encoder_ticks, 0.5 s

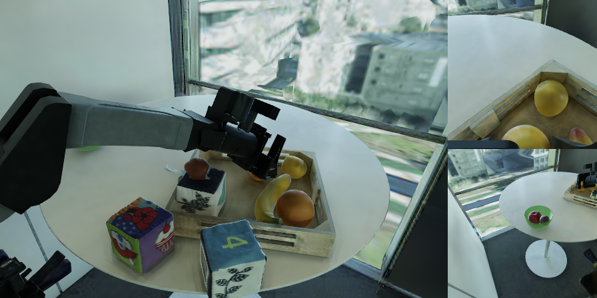R joints -14 153 132 -8 3 1, 672 -179 30, 83 -26 -49, -30 -95 0, 74. Camera 156 -405 402, 72 47 -50, 56 -83 3
1884,3784,3546,1952,2078,2063,74

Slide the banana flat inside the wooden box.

1883,3778,3540,1967,2071,2061,74
